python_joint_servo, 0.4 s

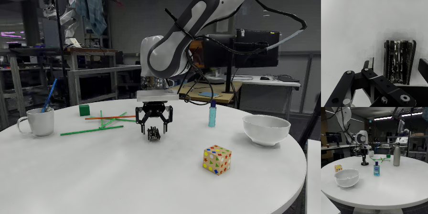R joints -6 37 10 -106 -8 142 58, 634 42 23, -2 1 -100, 75 66 -1, 74. Camera 198 598 302, 57 -78 -24, -81 -59 0
arm.servo_j([-0.101, 0.649, 0.178, -1.858, -0.139, 2.482, 1.009])
arm.gripper.move(0.074)

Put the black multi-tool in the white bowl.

arm.servo_j([-0.096, 0.656, 0.169, -1.861, -0.146, 2.516, 1.012])
arm.gripper.move(0.034)
